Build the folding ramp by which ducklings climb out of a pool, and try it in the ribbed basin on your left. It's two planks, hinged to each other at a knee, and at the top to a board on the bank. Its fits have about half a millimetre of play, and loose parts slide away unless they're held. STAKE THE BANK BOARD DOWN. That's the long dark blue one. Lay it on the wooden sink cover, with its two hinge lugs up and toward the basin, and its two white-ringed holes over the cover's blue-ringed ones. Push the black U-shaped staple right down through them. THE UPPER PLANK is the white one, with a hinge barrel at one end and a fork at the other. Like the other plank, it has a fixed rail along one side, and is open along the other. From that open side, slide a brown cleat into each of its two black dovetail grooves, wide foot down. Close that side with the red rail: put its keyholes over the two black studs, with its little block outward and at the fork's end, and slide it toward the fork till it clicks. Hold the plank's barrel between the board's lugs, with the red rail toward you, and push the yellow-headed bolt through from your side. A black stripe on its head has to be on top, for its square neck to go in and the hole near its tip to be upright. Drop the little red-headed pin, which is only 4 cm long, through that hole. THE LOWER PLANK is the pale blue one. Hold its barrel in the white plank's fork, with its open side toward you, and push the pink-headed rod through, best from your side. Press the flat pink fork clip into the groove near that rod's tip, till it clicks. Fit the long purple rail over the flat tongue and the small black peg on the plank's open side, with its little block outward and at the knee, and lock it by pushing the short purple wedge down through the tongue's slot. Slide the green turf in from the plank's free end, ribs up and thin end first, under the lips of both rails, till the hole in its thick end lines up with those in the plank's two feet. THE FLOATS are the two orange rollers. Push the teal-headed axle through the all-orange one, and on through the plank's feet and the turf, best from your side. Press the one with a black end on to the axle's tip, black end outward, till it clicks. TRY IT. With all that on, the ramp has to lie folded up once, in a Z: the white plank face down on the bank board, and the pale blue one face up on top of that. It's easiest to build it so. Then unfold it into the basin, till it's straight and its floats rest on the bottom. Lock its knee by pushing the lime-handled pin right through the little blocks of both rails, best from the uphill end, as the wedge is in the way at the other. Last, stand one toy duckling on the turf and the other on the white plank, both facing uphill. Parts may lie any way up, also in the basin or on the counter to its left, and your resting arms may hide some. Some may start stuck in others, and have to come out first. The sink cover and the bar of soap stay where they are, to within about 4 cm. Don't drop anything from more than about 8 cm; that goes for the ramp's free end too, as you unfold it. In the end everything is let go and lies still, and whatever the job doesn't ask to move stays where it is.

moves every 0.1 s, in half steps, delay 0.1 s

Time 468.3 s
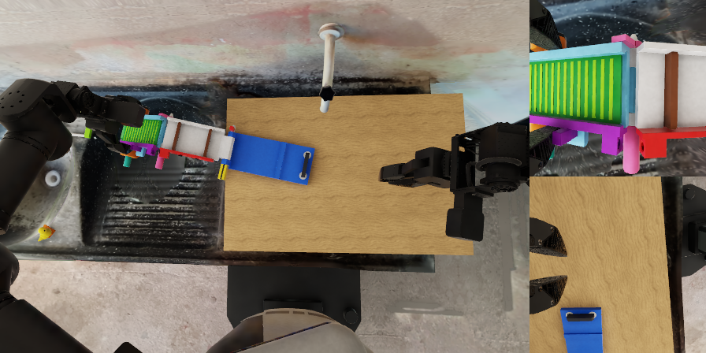C581 R556685272459591495410460519023e630618213 L399712310511599497479499402087e391610234

L501522504
L501524504
L501524504
L501520504
L503518504
